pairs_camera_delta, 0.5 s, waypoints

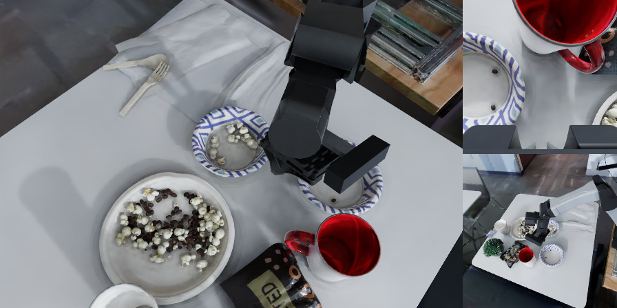R 77 21 560, 4 72 70, -78 46 -43, 13. Camera 578, 0 -47 -88

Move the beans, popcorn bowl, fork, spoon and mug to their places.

position x=+76 y=-34 z=+3 rotation rx=+7.5 ry=-13.3 rz=-34.1 grip=+14
